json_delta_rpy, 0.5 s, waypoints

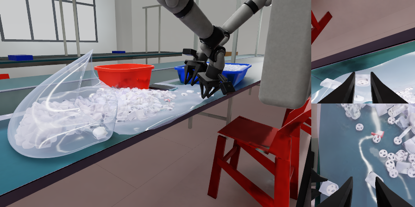R 360 -157 58, 4 63 -77, 100 -5 1, 30. L 280 -156 14, 34 -16 -93, 42 91 -1, 21. Camera -100 601 213, 62 -73 -27, -76 -65 0

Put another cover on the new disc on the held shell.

{"right": {"position": {"x": 20.2, "y": -0.2, "z": 0.7}, "rotation": {"roll": -0.1, "pitch": 0.7, "yaw": -33.2}, "grip": 0.49}, "left": {"position": {"x": 0.1, "y": -0.1, "z": 0.2}, "grip": 0.15}}
